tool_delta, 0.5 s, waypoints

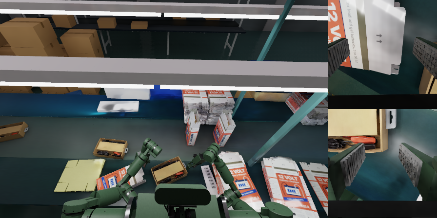R 226 1151 475, -29 96 3, 89 26 37, 49. L -181 1173 472, -25 96 -12, 87 28 41, 85. Camera 1292, 1 72 69, 100 -1 0

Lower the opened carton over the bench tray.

R502490517502498497502 L501499500500500500500
